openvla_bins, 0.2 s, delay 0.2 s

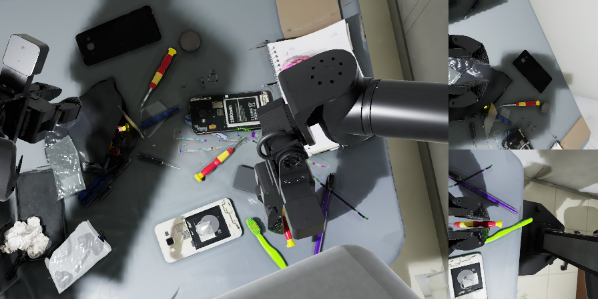R 105 131 1078, 10 61 79, -97 24 -6, 12. L -269 -89 1089, 23 -26 94, 89 45 -10, 27. Camera 1146, 0 -21 -98

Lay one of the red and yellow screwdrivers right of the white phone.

128 130 142 129 128 127 0 128 128 128 128 128 128 71
